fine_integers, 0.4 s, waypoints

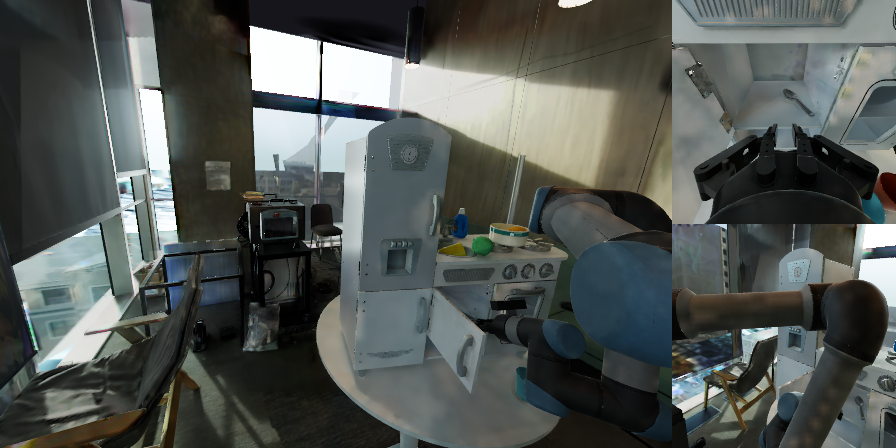R 523 -253 255, 85 -24 -47, -27 -96 0, 24. Camera 49 492 754, 88 -41 -23, -41 -91 3
52329,-25347,25521,25527,-3511,15359,2437

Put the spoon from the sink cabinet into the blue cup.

63784,-32351,22060,22769,-6704,15290,4634
